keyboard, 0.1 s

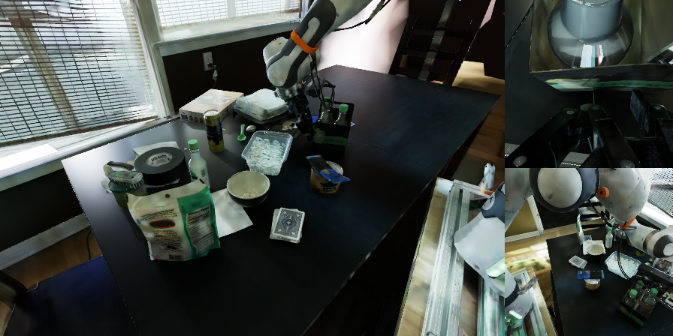R 202 450 812, 42 90 -15, -33 0 -94, 33. Camera 480, -2 59 81, 100 4 0

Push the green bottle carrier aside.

-
